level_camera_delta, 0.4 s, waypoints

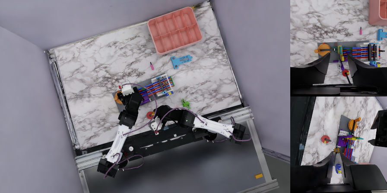R 60 1283 -28, -70 71 -7, -50 -43 75, 21. L -85 1275 88, -17 67 73, 94 -11 32, 57. Camera 1462, 0 100 5, 100 0 0

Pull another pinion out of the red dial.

R539586516555472456479 L500500500500500500501
